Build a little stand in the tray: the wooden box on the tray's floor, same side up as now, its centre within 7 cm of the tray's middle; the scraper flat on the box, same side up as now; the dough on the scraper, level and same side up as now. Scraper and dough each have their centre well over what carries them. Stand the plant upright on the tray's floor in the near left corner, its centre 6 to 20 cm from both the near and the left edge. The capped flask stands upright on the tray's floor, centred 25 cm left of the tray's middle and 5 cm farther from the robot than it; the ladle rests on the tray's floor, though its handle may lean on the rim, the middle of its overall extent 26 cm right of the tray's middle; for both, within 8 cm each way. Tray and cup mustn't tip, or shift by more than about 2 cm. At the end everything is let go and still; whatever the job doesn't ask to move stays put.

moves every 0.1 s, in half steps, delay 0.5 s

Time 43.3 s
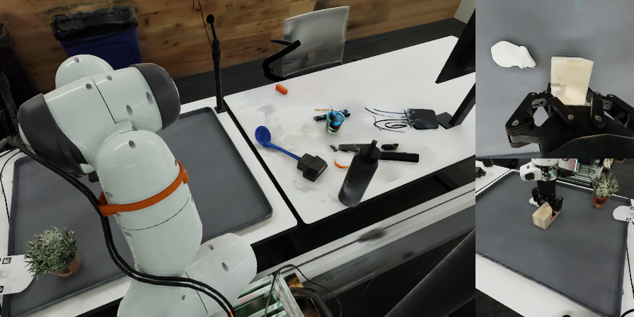C548 R402714412500600501404500473067e454573338

R498502502500500500520
R498502502500500500520
R503502496498500500514
R505500493496500499505
R505498491
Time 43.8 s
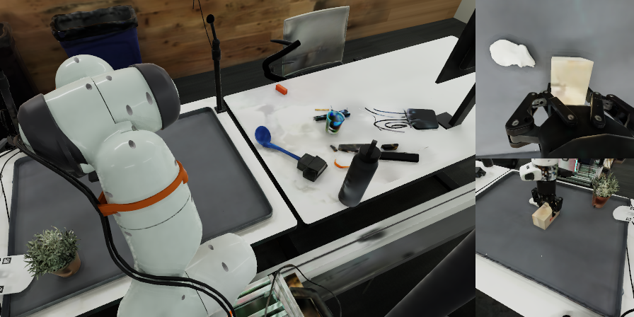C548 R402714413500600501404500473067e454573338

R505496491
R505496491
R505496491
R505496493
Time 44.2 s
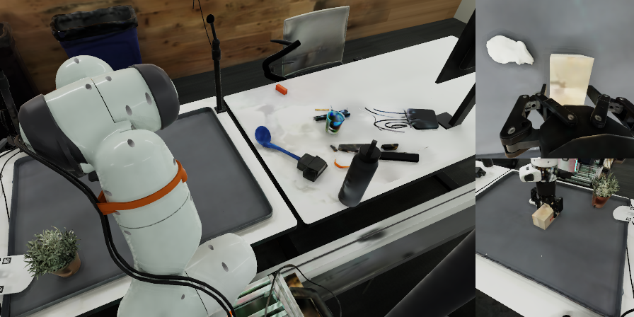C548 R401715414499600502404500473087e453574339

R505496495
R503494496
R503474496500500498500
R503456496
R501426496
R501404494
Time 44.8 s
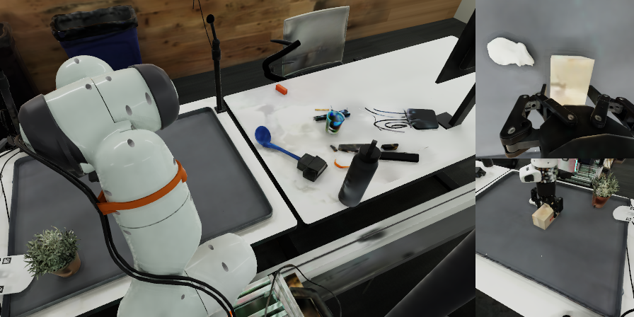C548 R402715413500600500404500474087e454574338

R485394476505496495472
R469394457509494491472
R433422430514492484476
R404450408519490478485
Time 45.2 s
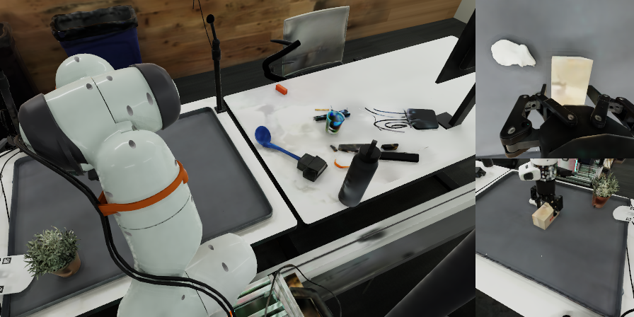C548 R402711413500600500403500474087e455572336

R384480389522488473494
R375498382524488473500
R375500384528488474500
R373498392528488474500
